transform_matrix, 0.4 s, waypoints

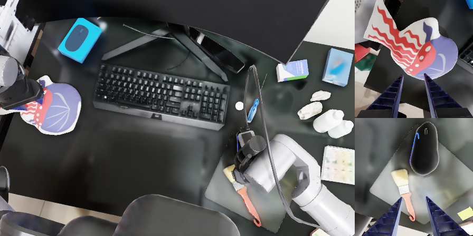R 292 -194 88, 7 2 -100, 50 -87 2, 49. L 318 476 127, 3 3 -100, 60 -80 -1, 45. Camera 142 -13 1121, 24 6 -97, 26 -97 0
right matrix: 0.864 0.499 0.067 0.292 0.498 -0.867 0.020 -0.194 0.068 0.016 -0.998 0.088; gripper: 0.049
left matrix: 0.801 0.598 0.029 0.318 0.597 -0.802 0.034 0.476 0.044 -0.010 -0.999 0.127; gripper: 0.045

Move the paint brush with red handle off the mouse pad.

right matrix: 0.803 0.595 0.018 0.254 0.595 -0.803 0.015 -0.198 0.024 -0.001 -1.000 0.089; gripper: 0.050
left matrix: 0.863 0.505 0.009 0.315 0.505 -0.863 -0.011 0.462 0.003 0.014 -1.000 0.128
